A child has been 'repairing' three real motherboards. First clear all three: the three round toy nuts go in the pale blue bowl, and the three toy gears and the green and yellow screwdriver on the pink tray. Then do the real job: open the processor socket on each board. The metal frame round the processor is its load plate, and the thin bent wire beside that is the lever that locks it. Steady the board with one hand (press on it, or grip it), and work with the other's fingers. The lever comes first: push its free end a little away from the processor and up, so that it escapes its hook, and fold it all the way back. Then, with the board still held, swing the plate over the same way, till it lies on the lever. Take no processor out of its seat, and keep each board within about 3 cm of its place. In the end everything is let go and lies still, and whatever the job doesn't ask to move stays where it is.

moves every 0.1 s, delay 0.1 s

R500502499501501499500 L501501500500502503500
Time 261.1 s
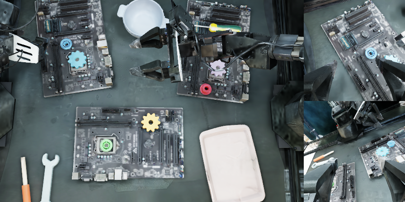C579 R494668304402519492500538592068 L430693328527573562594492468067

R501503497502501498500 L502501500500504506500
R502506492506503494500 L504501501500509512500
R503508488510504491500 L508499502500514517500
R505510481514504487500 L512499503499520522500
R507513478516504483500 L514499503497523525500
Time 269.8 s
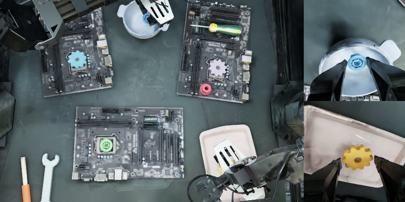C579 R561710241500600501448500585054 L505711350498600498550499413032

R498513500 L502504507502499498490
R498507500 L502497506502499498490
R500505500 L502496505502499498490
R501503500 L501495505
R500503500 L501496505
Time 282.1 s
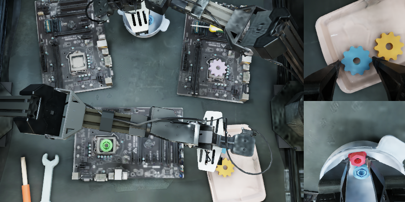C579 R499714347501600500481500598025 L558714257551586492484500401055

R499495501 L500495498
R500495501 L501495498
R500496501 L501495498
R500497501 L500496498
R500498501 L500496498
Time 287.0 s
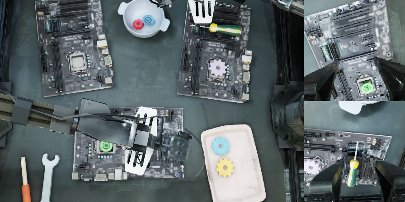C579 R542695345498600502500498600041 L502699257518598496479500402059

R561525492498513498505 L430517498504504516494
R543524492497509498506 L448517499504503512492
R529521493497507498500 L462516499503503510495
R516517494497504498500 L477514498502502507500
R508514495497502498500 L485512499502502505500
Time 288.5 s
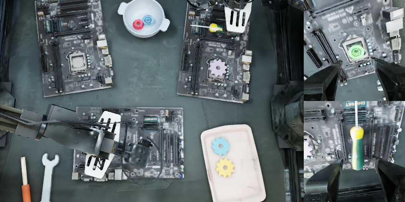C579 R563702342500600501516499599048 L478704256500600500474500403049

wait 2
R502503500499500499500 L500503500
R503506500499499497500 L501506500499500501500
R503511500498499497500 L501512500499500502500
R501514501498499497500 L501516500500500503500
R499518501498500498500 L501518501
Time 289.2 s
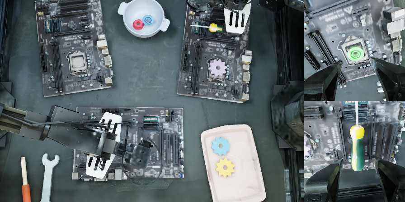C579 R564705342503600499516501599048 L477707255498600499474499404049

R498520501498500498500 L502518502501500502500
R498514501 L501513501
R498508500 L500507501
R498502500 L501502500
R498501500
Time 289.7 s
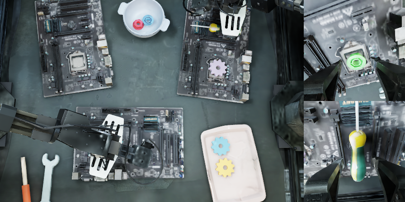C579 R564711342505600496516503599048 L477712255495600500474499404049

R498500500
R498499500
R498499500
R498499500
R498499501
R498499501
R498499500
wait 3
R499500500500500501460 L499500500500500500460
R500500500500500501460 L500500500500500500460
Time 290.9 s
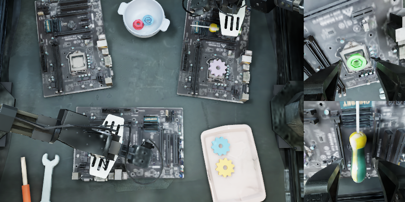C579 R564711342505600497516503599041 L477713255495600500474499404042

R500499501500500501466 L500500500500500500466
R501499499499500500475 L500500500500500500470
R501499500499500500475 L500499500500500500470
R501500500499500500475 L500500500500500500470
R500491502500500501490 L502490499
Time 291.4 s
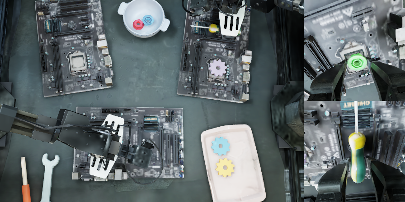C579 R563711342505600496516503599026 L477713255495600500474499404032

R498482504502500501490 L503481499500500499490
R497469501502498502490 L506464503
R497461496502497501490 L508452506499501497490
R501470480500492501490 L512455521498503497490
R505483465499488500490 L516463535498505496490
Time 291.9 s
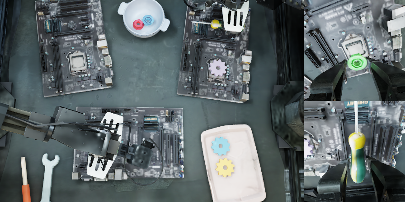C579 R563702341504600497514503599026 L477703256494600501472499404032

R507494444500479500490 L521480558499508497490
R509499430500472501490 L525492572499511498490
R509501419500464502490 L528497583499513498490
R511503414500460501490 L529499588499514498490
R513503412500454501490 L529498589499516498490
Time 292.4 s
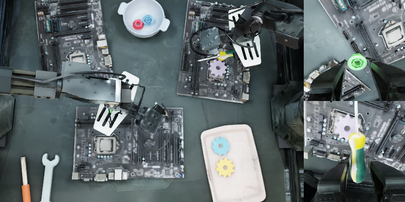C579 R566698315502600498475502597026 L485698283495600499454497411032

R514504411500449500490 L529497589499517497490
R515504412500444500490 L529497589500519497490
R516504413501440499490 L529496589500521497490
R512503416501439500490 L527496585500521498490
R508503418501439500490 L525495582500521498490
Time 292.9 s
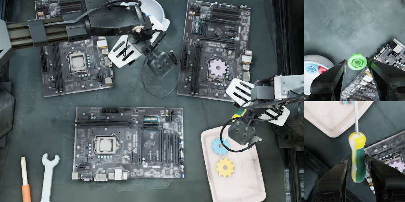C579 R571698277499600500411499546026 L496699321497600499428498431032

R507507432501451500490 L520497566501517497490
R506510444501461500490 L515500552501513497490
R506520468502476499490 L510511530500508498490
R507530484502486498490 L504521515499504500490
R506535495502494497490 L502525507
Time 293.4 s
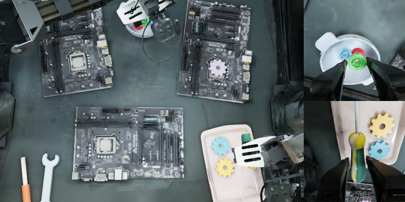C579 R574702252498600499401497484026 L502703344497600499414497449032

R506535500502498497490 L502526504
R503525501501500499490 L503517502500499498490
R501517501500501499490 L504508500500499497490
R501510501 L503500500
R503507502 L502498499
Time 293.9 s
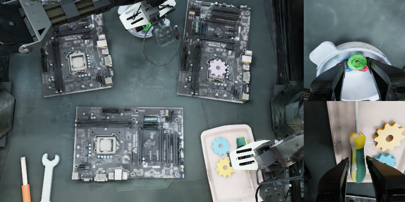C579 R573711251498600499402497482026 L503711345498600500414499450032

R504506503 L501498499
R504505503 L502498499
R505505504 L501498499
R505505504 L501497500
R503504503
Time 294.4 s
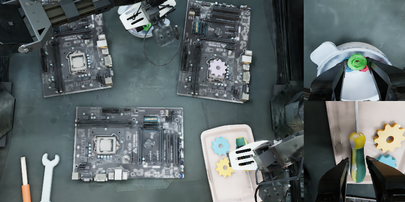C579 R574712251498600499402498482026 L504711345499600500414499450032

R502502502 L501498500
R501501501 L501498500
L500498500
L500498500
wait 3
R500500500500500500514 L500499499500500501514
R500500500500500500508 L500498500500500500511
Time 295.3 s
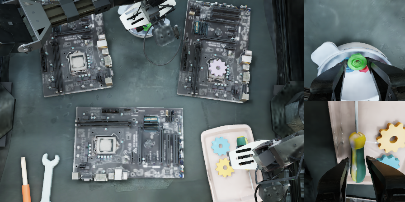C579 R574713251499600500402499482026 L504711345500600499414499449032

R500495501500500500506 L500495501501500500509
R500489500 L501492501
R499476503500501500500 L501482500
R496465504500502501500 L501472502
R492468518499508502500 L503464502
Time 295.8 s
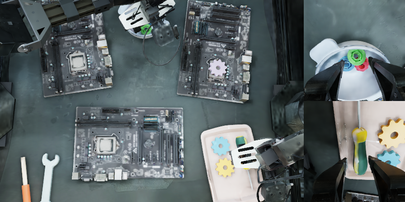C579 R575708253501600501401501483034 L503710344498600498414497449041

R488476530499513502500 L504461503
R483486549500521501500 L504467502
R480492562500527501500 L504474502
R478495574500530501500 L504482502
R476496579500531502500 L503487502
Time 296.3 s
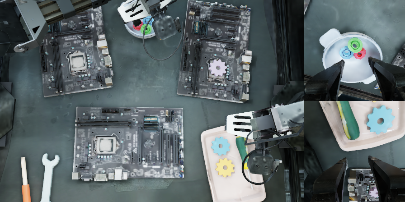C579 R570701271500600500401500512034 L503700344498600499414497449041

R477498580500527501500 L504489502
R476499580500524501500 L504490502
R479502569500518501517 L504491502
R480505560501513502517 L503491502
R485504541501507502527 L502492501
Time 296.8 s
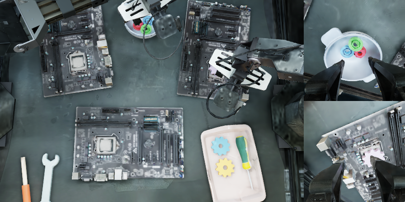C579 R562703304501600500413501549045 L503699345499600499414498449041

R487503528501504502518 L502495501
R491500515501501502510 L501497500
R493498507
R494496503
R495496502
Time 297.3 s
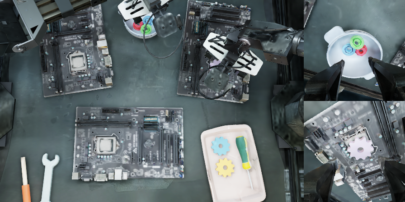C579 R560705312501600500416501554067 L504698345500600500414500449041

R495496502
R495496502
R496497502
R497498501
R499498501
hold
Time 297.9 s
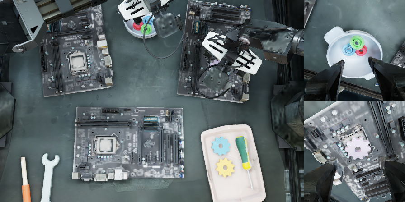C579 R558704313499600500415499553067 L504698345500600500414500449041

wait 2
R499501501
R497503501500501500500
R497510501499501499500
R499516501498501497500
R500520500498501496500
R500522500498501496500
R500517500498500497500
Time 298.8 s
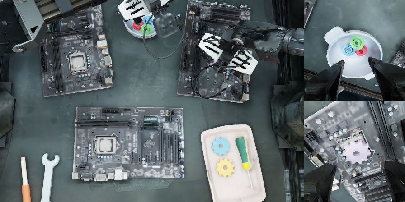C579 R558709313502600499415502553067 L504698345500600500414500449041

R500511500
R500506500
R501504500
R501502500
hold
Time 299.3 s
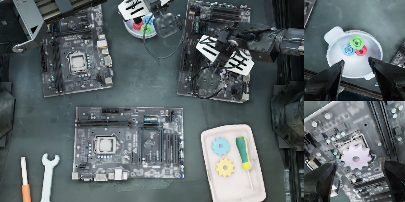C579 R557712313504600498415504553067 L504698345500600500414500449041

hold
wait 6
R500500500500500500460
R500500499500500500460
R500500499500500500460
R500500500500500500460
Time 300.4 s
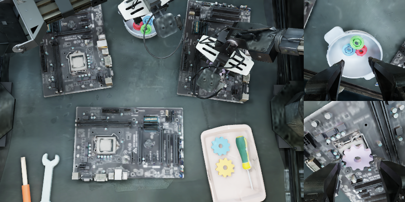C579 R557712313504600498415505553054 L504698345500600500414500449041

R500500500500500500460
hold
R499491501501500501490
R497481502
R496469497
R497461492
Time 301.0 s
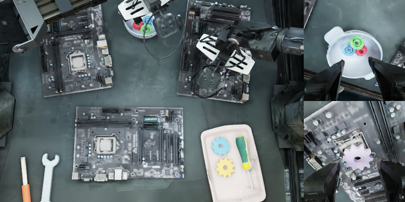C579 R557709313504600498415504553054 L504698345500600500414500449041

R502472473
R507485456
R508496434501496500490
R508499420501493500490
R508500410501489501490
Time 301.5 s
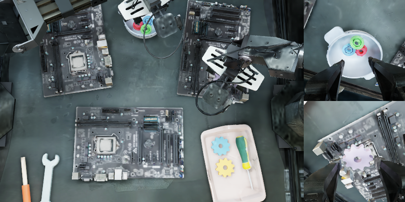C579 R559700298503600499415503553054 L504698345500600500414500449041

R509501407501487501490
R506501405501487502490
R504501404500487502490
R505501405500489502490
R506500406500491502490
